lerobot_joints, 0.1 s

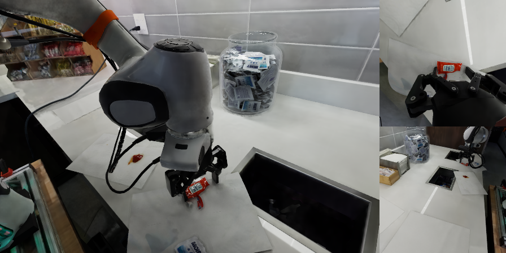R joints -28 19 -13 -130 8 149 57, 401 -364 3, 0 -1 -100, 96 -27 1, 87. Camera 219 -575 408, 52 62 -59, 71 -70 -11
{"j1.pos": -28.4, "j2.pos": 19.3, "j3.pos": -13.1, "j4.pos": -129.7, "j5.pos": 8.3, "j6.pos": 149.1, "j7.pos": 57.1, "grip.pos": 98}

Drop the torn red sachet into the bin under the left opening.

{"j1.pos": -28.0, "j2.pos": 18.2, "j3.pos": -13.5, "j4.pos": -130.3, "j5.pos": 7.4, "j6.pos": 148.2, "j7.pos": 57.9, "grip.pos": 92}
